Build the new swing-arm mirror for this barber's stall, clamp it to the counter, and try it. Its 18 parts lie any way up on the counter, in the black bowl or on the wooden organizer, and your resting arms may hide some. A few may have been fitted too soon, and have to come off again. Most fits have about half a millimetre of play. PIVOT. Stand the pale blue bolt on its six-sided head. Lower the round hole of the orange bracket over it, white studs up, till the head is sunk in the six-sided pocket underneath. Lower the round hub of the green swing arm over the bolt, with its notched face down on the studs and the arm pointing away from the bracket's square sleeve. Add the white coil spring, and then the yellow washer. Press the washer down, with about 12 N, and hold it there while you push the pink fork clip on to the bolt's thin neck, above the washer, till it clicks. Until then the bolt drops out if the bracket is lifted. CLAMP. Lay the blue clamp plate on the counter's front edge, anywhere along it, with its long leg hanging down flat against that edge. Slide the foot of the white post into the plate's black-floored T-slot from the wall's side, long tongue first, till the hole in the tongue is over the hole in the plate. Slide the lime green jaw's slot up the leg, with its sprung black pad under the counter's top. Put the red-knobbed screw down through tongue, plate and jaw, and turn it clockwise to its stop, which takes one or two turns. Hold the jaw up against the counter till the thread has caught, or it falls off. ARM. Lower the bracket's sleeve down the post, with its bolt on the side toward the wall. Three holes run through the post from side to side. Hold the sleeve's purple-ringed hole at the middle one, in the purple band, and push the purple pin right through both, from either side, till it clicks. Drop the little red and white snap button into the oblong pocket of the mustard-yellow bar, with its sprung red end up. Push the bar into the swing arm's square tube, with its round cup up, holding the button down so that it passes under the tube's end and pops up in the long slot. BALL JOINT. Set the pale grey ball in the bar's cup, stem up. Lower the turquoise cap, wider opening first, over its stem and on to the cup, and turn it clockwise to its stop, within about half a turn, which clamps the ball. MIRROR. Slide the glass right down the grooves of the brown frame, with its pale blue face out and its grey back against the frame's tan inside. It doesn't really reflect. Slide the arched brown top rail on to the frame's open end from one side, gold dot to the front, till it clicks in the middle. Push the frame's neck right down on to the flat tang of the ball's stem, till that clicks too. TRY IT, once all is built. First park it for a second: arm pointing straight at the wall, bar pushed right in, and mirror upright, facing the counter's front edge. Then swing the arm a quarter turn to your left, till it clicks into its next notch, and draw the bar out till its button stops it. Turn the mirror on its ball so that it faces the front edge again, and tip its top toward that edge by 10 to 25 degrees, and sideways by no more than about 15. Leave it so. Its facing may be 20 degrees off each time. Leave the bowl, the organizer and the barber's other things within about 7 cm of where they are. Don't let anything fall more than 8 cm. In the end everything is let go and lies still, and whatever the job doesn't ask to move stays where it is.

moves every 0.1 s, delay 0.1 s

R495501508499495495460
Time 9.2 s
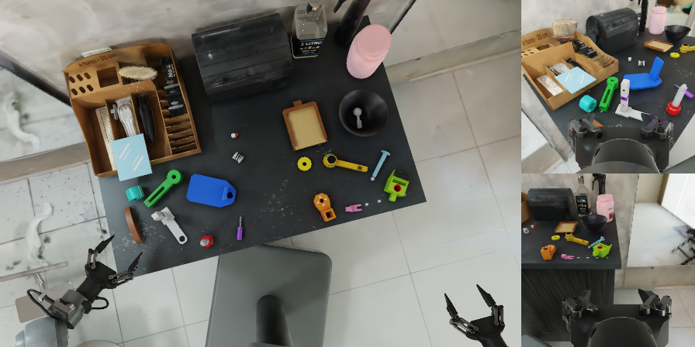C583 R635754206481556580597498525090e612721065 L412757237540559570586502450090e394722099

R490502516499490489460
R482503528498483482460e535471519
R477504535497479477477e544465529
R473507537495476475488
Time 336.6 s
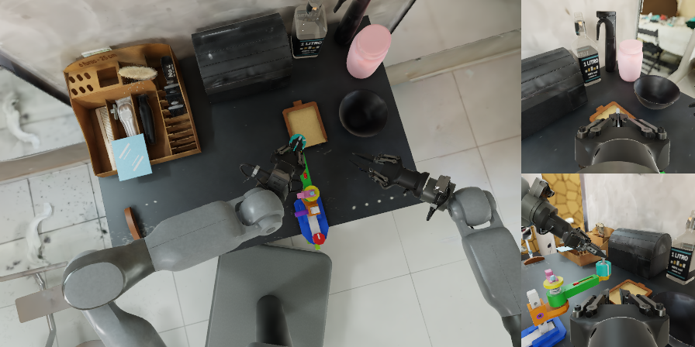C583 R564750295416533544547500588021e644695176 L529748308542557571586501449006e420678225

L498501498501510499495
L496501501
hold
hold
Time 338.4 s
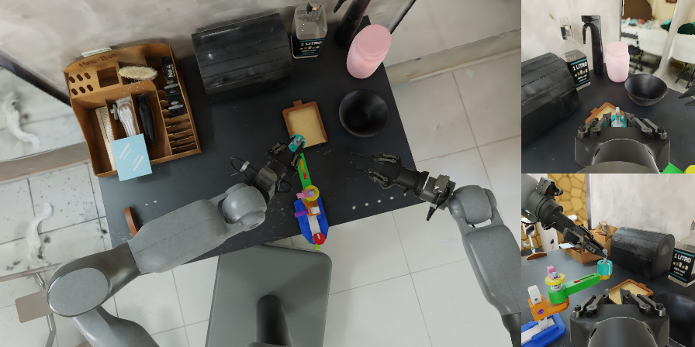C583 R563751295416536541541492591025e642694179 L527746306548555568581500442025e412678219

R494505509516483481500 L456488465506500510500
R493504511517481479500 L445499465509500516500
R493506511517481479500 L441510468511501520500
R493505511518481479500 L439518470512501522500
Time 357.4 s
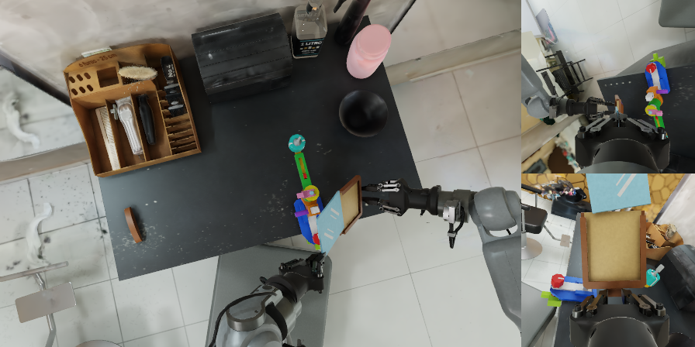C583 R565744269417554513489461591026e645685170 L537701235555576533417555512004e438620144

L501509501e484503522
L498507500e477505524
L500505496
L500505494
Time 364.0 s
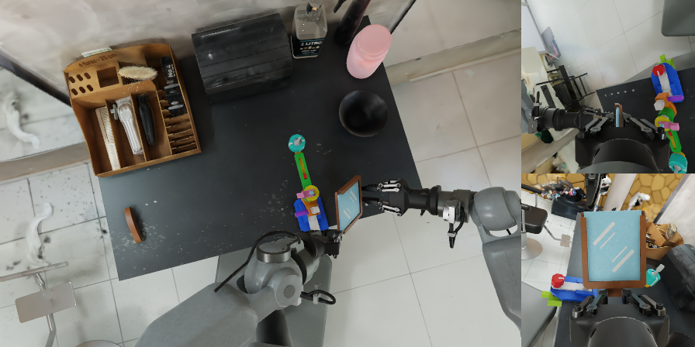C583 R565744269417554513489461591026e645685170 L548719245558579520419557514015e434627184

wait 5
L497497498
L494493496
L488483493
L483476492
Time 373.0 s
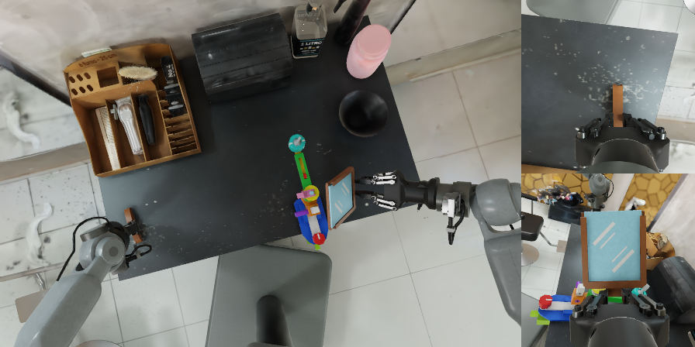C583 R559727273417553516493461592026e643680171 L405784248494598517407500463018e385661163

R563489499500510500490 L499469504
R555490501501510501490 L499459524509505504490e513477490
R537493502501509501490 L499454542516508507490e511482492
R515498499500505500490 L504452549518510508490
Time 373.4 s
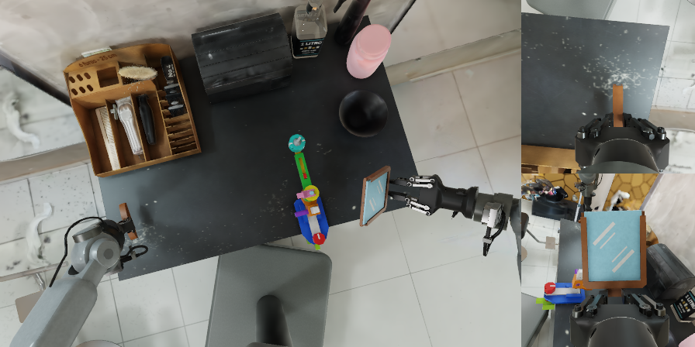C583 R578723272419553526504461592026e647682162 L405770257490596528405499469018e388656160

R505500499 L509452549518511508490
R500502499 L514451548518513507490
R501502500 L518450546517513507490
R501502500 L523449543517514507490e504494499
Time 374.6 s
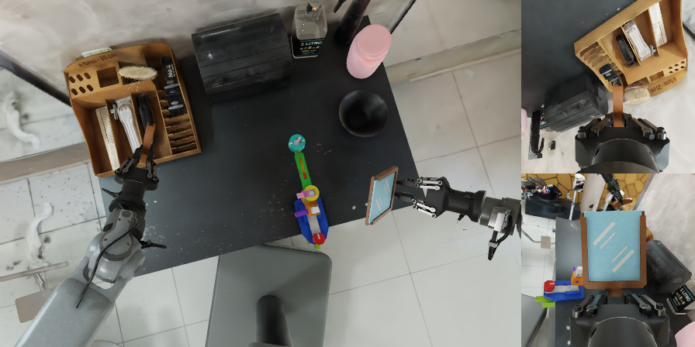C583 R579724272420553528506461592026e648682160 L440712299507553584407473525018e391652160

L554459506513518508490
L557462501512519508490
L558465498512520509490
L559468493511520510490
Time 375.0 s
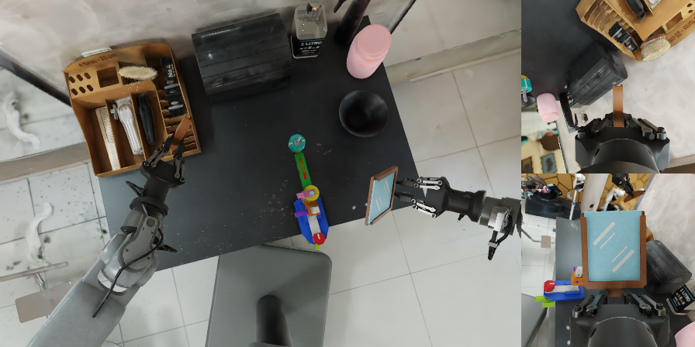C583 R579723272420553528506461592026e647681160 L463697300526540588421457543018e394649162

L560472488510520510490
L561474483511521510490
L561479480511521510490
L561484475510521511490
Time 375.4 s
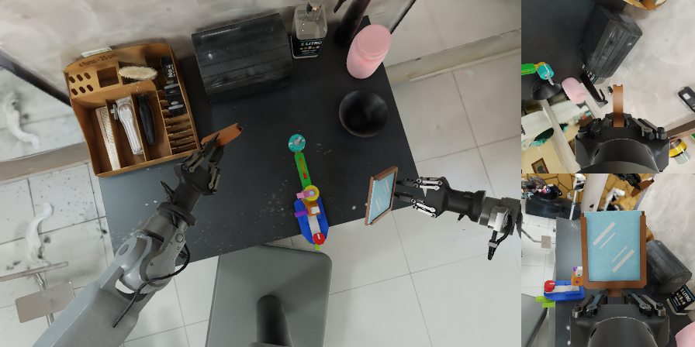C583 R579723272420553528506461592026e647681160 L488687294546532583443440556018e398644164

L560487471509521512490
Re498494501 L558491467509522513490
Re498494501 L557495464509522514490
L554501460509522515490
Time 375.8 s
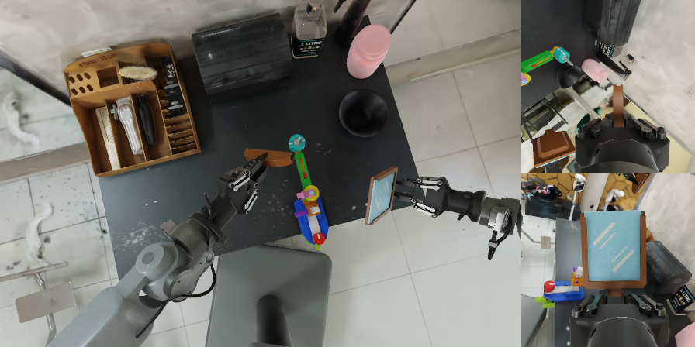C583 R579723272420553528506461592026e647680160 L512684281564533569474425560018e404639165

L553505457510523515490
L548511455509523516490
L544516452509523518490
L538519451510523518490
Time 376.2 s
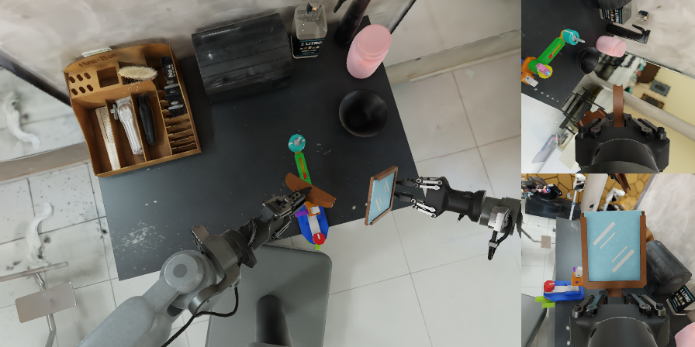C583 R579723272420553528506461592026e647680160 L531688262575542550513416552018e412633166

L534523451510523519490
L526527454510523520490
L521527456510523520490
L513529461510522521490
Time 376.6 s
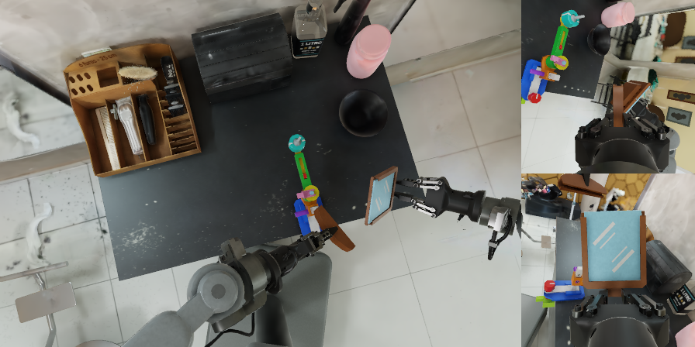C583 R579723272420553528506461592026e647680160 L542699243575558532551419530018e421628166

L509529464511521521490
L503527472512520520490
Re498494501 L498526477513520521490
Re498494501 L496517490510515516490
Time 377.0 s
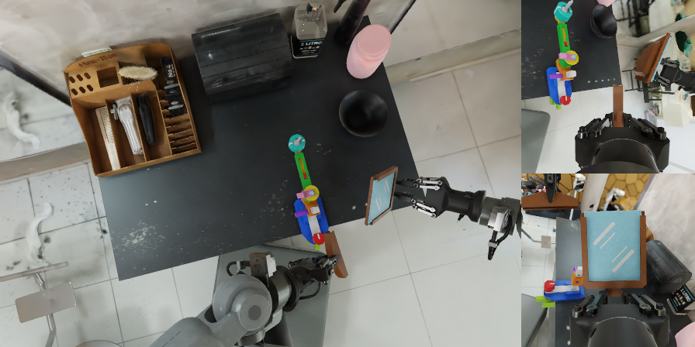C583 R579723272420553528506461592026e647679160 L543712230562576522578437498018e428624167

L497507500507510511490e499503516
L498501504504505505490e493506516
L503497501
L502497501
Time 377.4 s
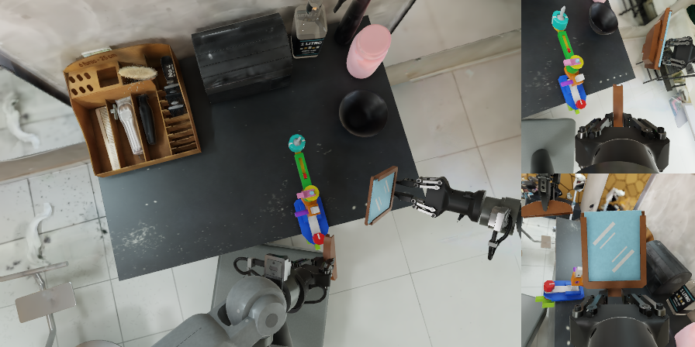C583 R579723272420553528506461592026e646678160 L542714230556580521583445487018e430624169

L501498501
L501498500
L501498500
hold
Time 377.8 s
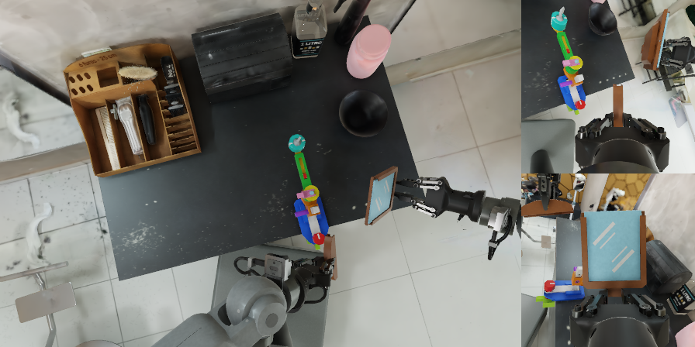C583 R579723272420553528506461592026e646678161 L542714230556580521583445487018e429624168

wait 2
R490502500500497500490 L494495503500498500490
R479504500500494500490 L487490506500495500490
R456511500499491500490 L473480512500493500490
R438515500499489500490 L462472516500493500490e463516490
R446513498499489499490 L458467520500492499490e458521493
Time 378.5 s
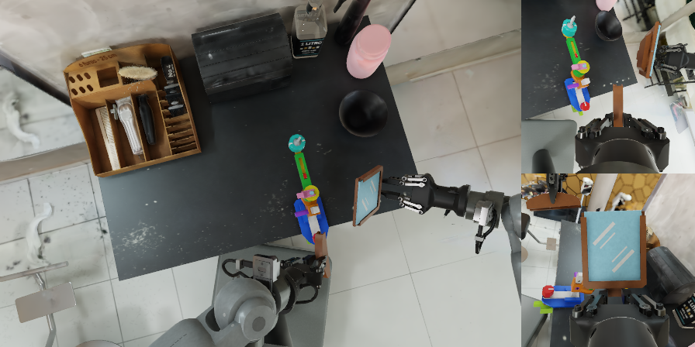C583 R564726273417552520497460592026e643676167 L532707234554580526584446493018e423627164

R464510498499491499490 L460467519500493499490
R486504500500496500490 L471477513501494499490
R496503500 L482485509500494499490e483511498
L491495503499497500490e489508504
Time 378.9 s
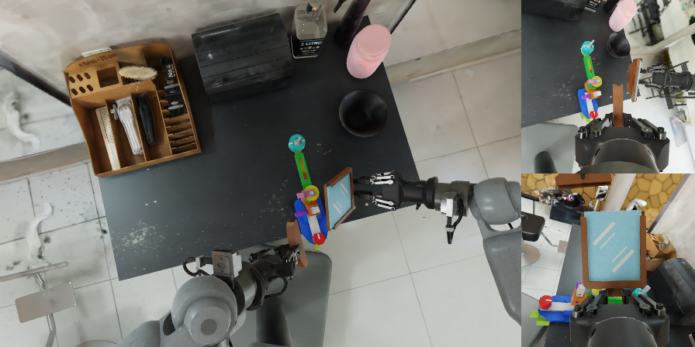C583 R555728272416553513489461591026e639674174 L519698240552580531584446501018e412632162

L499498501
hold
hold
L506506496
L512511492500502500490
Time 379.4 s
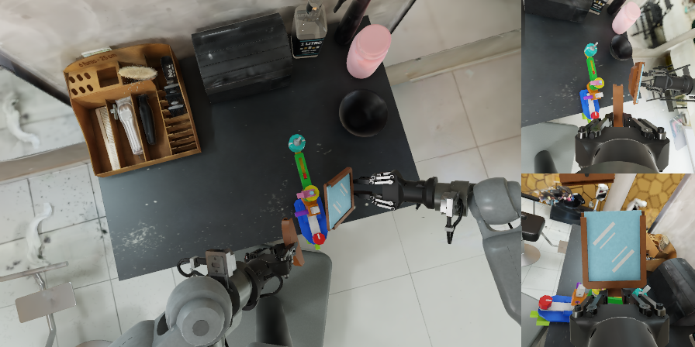C583 R555728272416553513489461591026e639674174 L520697240552579531583445501018e411633163

L526524481500506501490
L537533475500508501490e513495524
L542539473499509502490e520493530
L543537476499510501490
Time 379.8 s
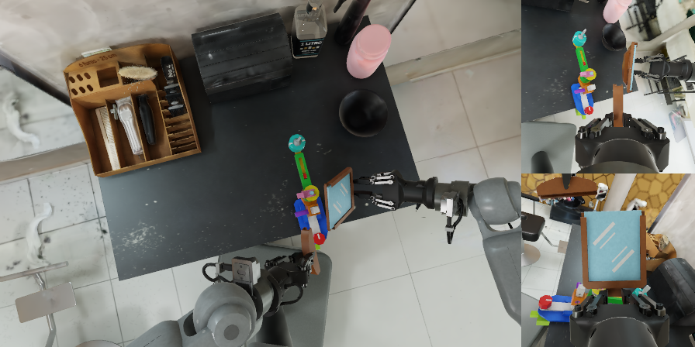C583 R555728272416553513489461591026e640674174 L533707232555579526583445493018e416631169

L530525490499507501490
L517513502499504501490
L507503506
L503501502
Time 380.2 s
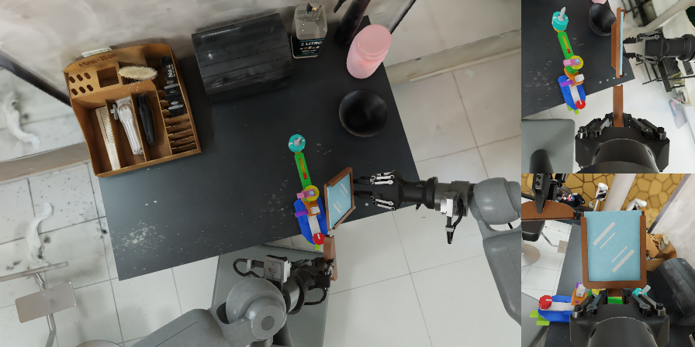C583 R555728272416553513489461591026e640674174 L542714230556580522583445488018e423629177

hold
hold
L497499501
L494498502
L495497505
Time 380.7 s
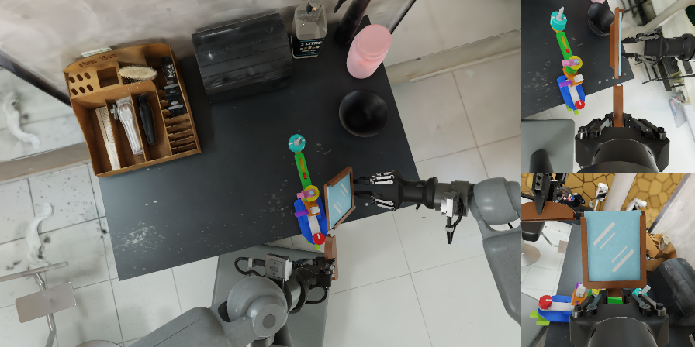C583 R555728272416553513489461591026e640674174 L542714230556580521583445487018e423629177

L497497506
L498499504e496504507
L499501502e496504507
hold
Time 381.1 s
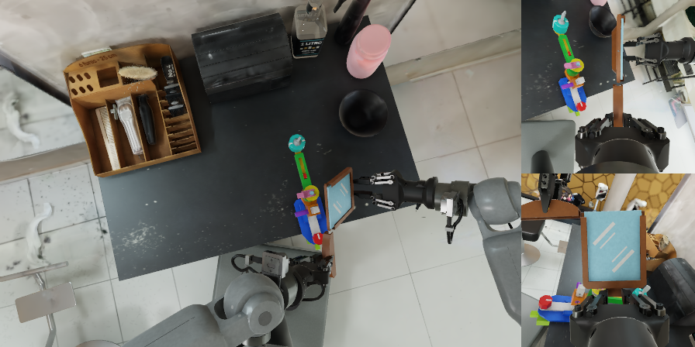C583 R555728272416553513489461591026e640674174 L541713232556580521583445487018e422630178

hold
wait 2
L499499502499500500490
L498498504
L499498504
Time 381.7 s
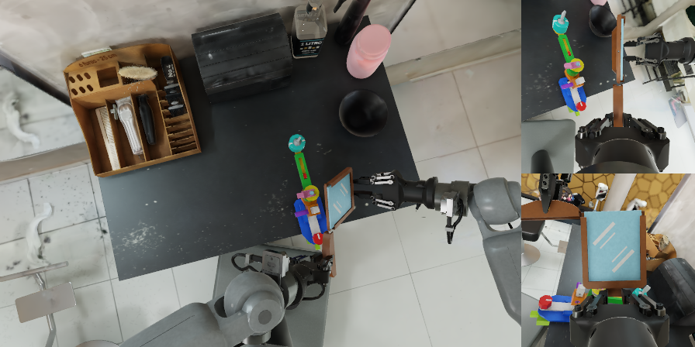C583 R555728272416553513489461591026e640674174 L541713232556580521583445487018e421631179

L499499503
L499500503e496505507
L500502503e497505509
L502502502
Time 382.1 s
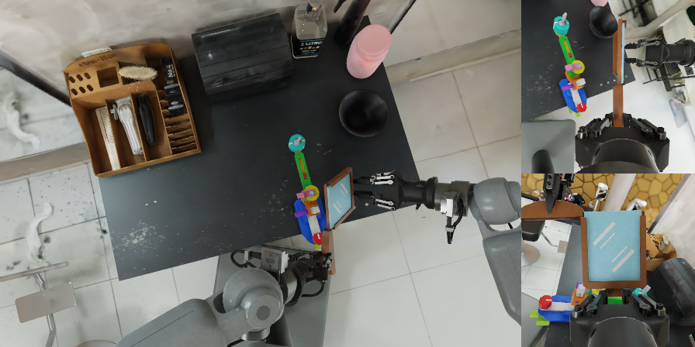C583 R555728272416553513489461591026e640675174 L540713234556580521583445488018e421632181

L502502501
L502500500
L503499500
L503498499
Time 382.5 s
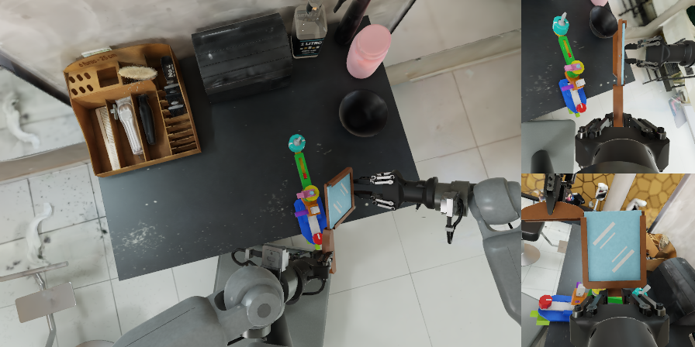C583 R555728272416553513489461591026e640675174 L541713234556580521583445488018e421632182

L503498499
L502498501e498504506
L501498503e497505507
L500497504
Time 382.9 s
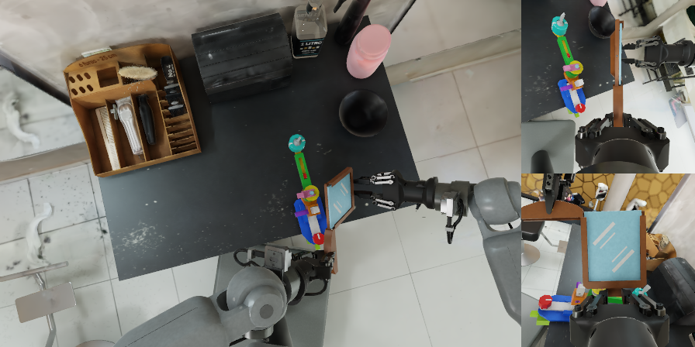C583 R556728272416553513490461591026e640675174 L542712234556580521583445488018e421633183

L499497505
L499497505
L499498505
L499498505
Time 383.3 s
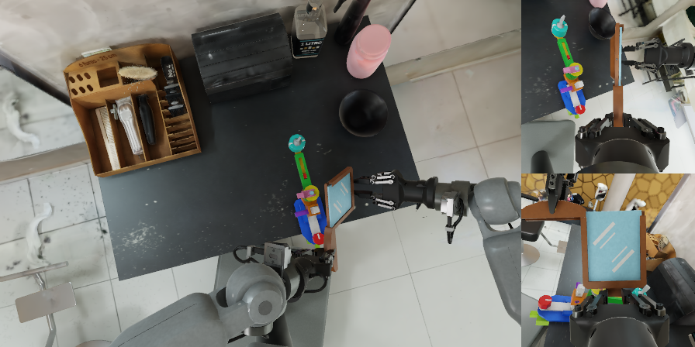C583 R555728273416553513490461591026e640675174 L541712236556580521583445488018e420634184

L498497505
L498498504e496505506
L499498503e496505506
hold
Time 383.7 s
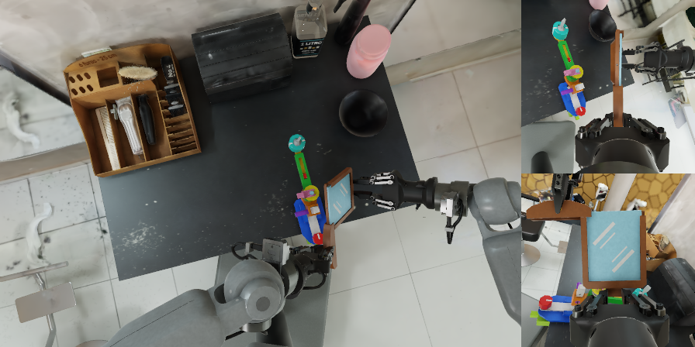C583 R555728272416553513489461591026e640675174 L541711237556580521583445488018e420634185

hold
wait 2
L500500502
L499499504
L499498504
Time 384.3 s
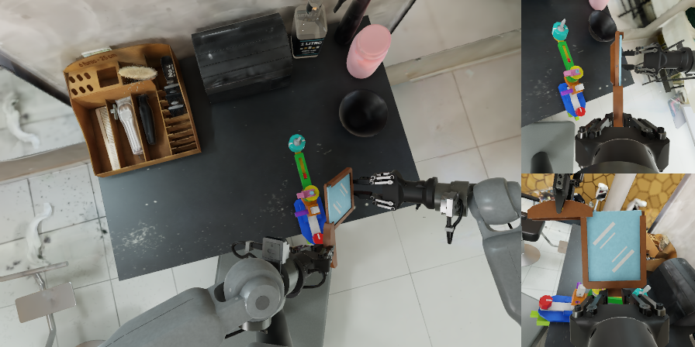C583 R555728272416553513489461591026e640675174 L541711238556580521583445488018e419635186

L499498504
L499499503
L499499504
L499498505e498505507
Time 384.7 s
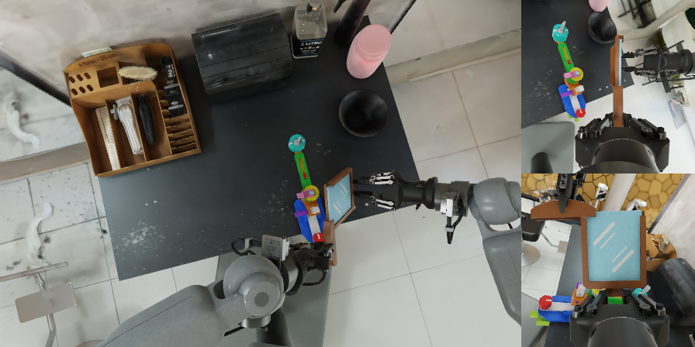C583 R555728272416553513489461591026e640675174 L541710239556580521583445488018e419635187

L499498506e498506508
L500498505
L499498505
L499498504
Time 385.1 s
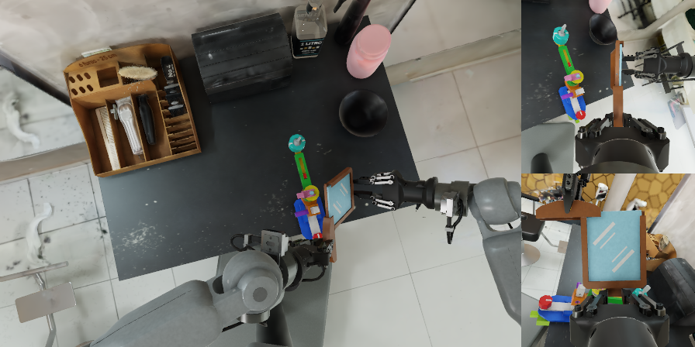C583 R555728272416553513489461591026e640675174 L540709241556580521583445488018e419637188

L499498504
L499498505
L499498506e499504507
L499498506e499505508
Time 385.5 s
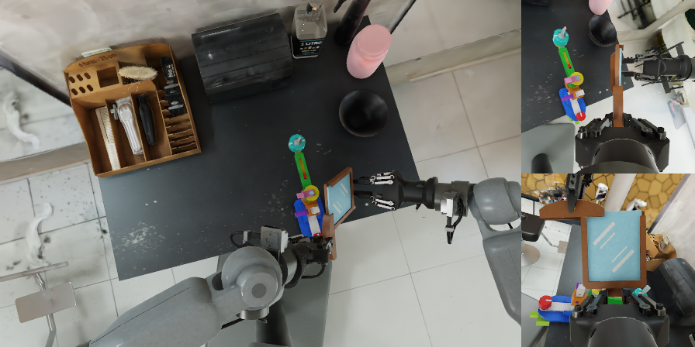C583 R555728272416553513489461591026e640675174 L540708243556580521583445488018e419637189

L500498505
L500498504
L499498503
L499498504
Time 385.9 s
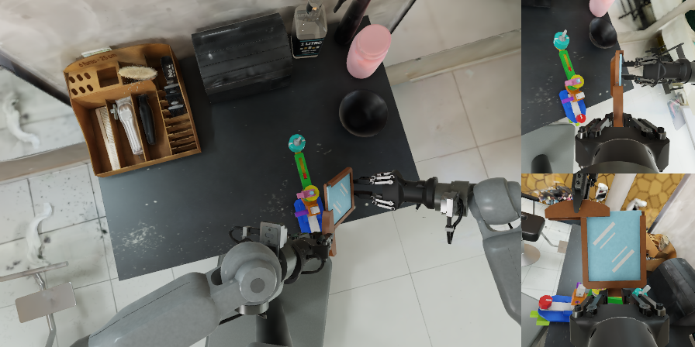C583 R555728272416553513489461591026e640675174 L540708244556580521583445488018e418638191

L500498504
L500498505e499505507
L499498505e499506508
L500498504
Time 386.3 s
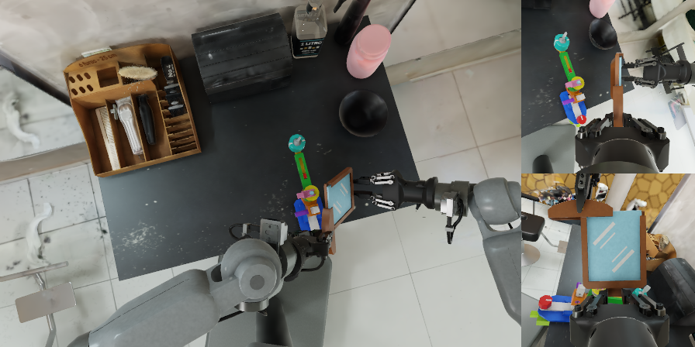C583 R555728272416553513490461591026e640675174 L540707246556580520583445488018e418639192

L499498505
L499497507
L499496508
L500500500500500500490
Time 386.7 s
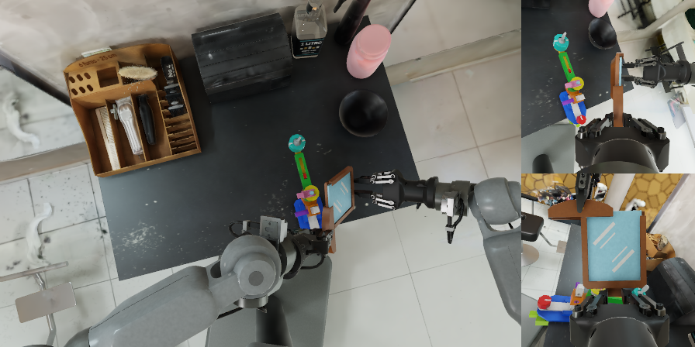C583 R556728273416553514490461591026e640675174 L540707247556580520583445488018e418640193

L500500500
hold
hold
hold
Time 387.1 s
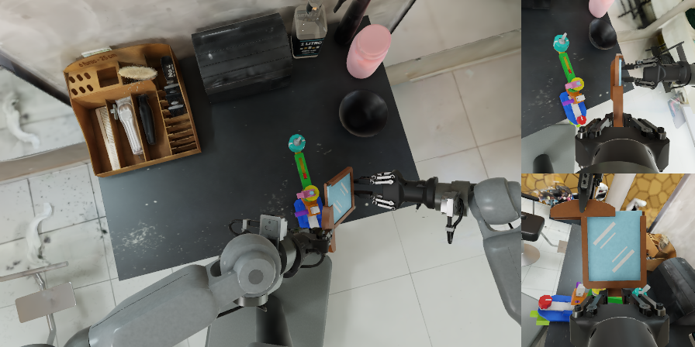C583 R555728272416553513490461591026e640675174 L540707247556580520583445487018e418640193

hold
L500498503
L500498505501500499490
L499497508
L499497509
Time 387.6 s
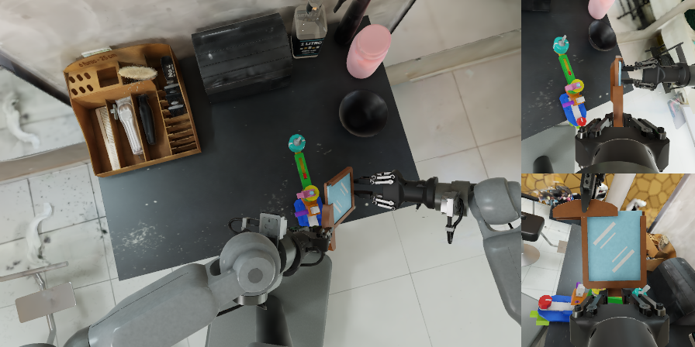C583 R555728272416553513490461591026e640675174 L540706248557580520582445487018e418640194

L499496511
L498495512
L498495512e499506508
L499495512e499507509
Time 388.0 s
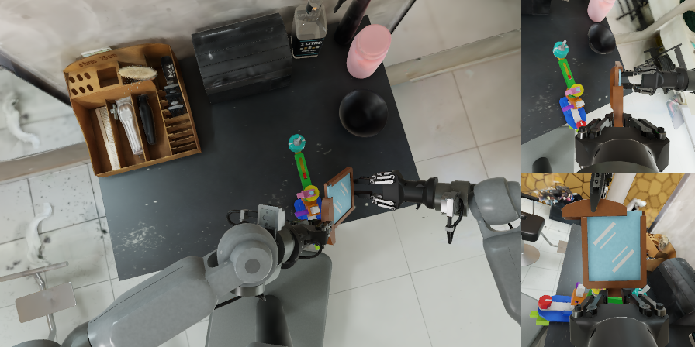C583 R555728272416553513490461591026e640675174 L539705252557580520582445487018e418641195

L499495511
L499496510
L499496510
L499497509
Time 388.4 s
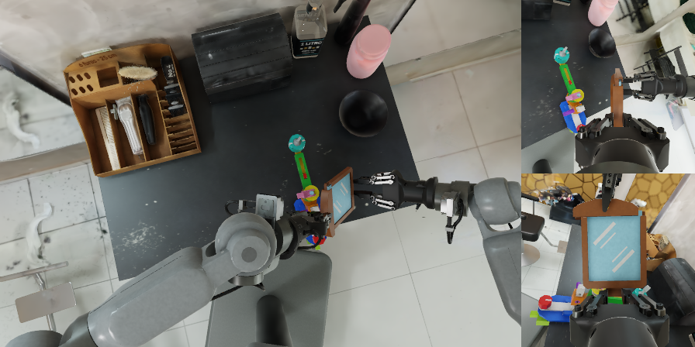C583 R555728272416553513490461591026e640675174 L539703256557580520582444487018e418643198

L499498506
L500498505e498507507
L500499503e497508508
L500499502
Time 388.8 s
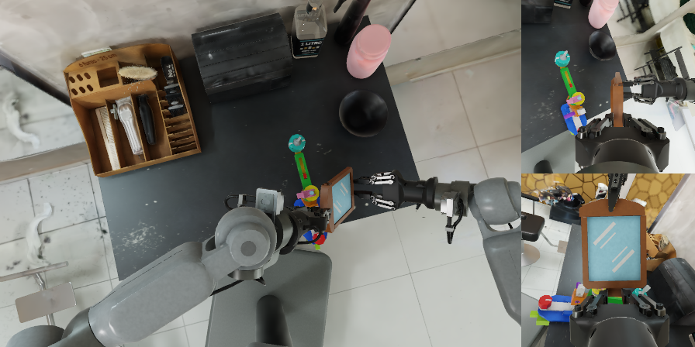C583 R555728272416553513489461591026e640675174 L538702258557580520582445487018e419643199

hold
hold
hold
hold
L500500500500500500516
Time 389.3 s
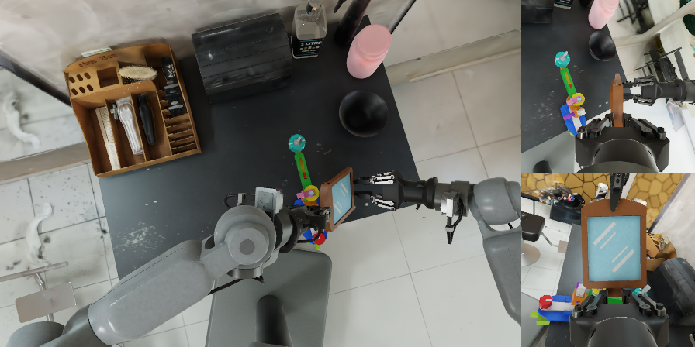C583 R555728272416553513489461591026e640675174 L538702258557580520582445487018e418644200

L500500500500500500516
L500500500500500500513
hold
hold
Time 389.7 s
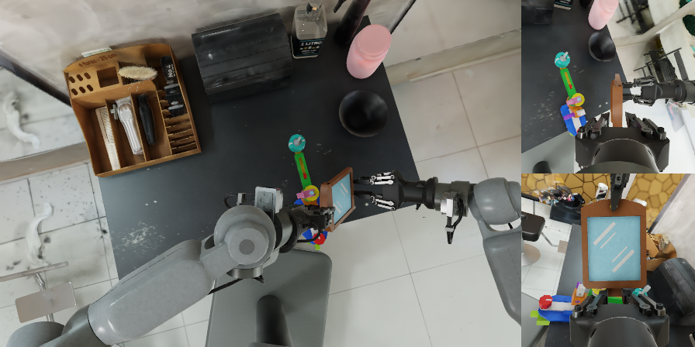C583 R555728272416553513489461591026e640675174 L538702258557579521582444487032e418644200

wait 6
L494493498
L489485495
L484474495492499495506
L481468496485498491506
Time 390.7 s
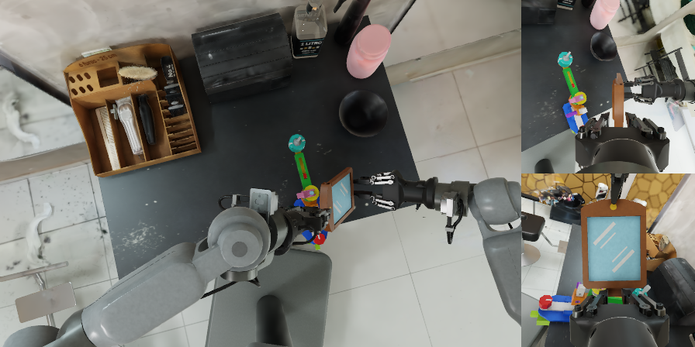C583 R555728272416553513489461591026e640675174 L535697255558580516581442490034e415646199

L483479505478495488500e483525512
L489494507474493486500e485533522
L493505508471493486500
L494504507471493486500
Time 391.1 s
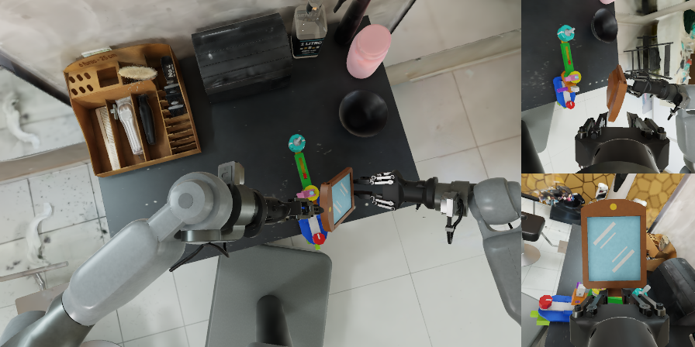C583 R555728272416553513489461591026e640675174 L530692256572569494569430519038e409656204

L494506509470493487500
L492509509470492489500e490535518
L494510509470492490500e490536516
L495507507470493489500
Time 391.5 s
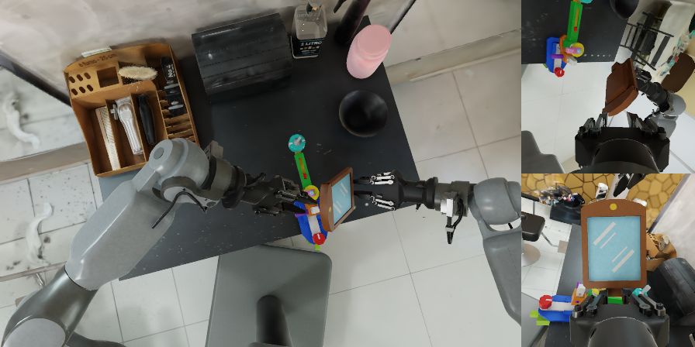C583 R555728272416553513489461591026e640675174 L527694258584549476553436556038e406667209

L495510508469493490500
L495511508469492491500
L495513508469492493500
L495512507469493493500
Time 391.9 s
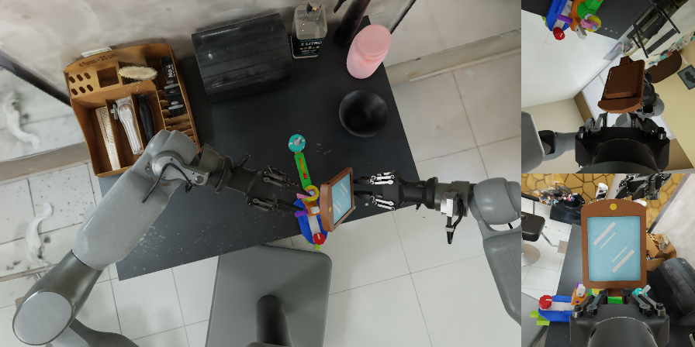C583 R555728272416553513489461591026e640675174 L526697262592524469538462585038e403678213

L496513506469494493500
L495514506468494493500
Re498495500 L496514506468495494500
Re498494500 L496515506468495494500
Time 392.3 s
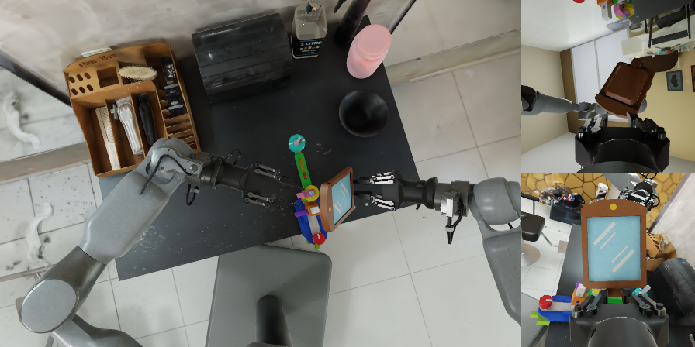C583 R555728272416552513490461591026e639674174 L524701264596500472528502596038e400686213

L497514506468495494500
L496515506468496495500
L497515506468496495500
L497515506468496494500
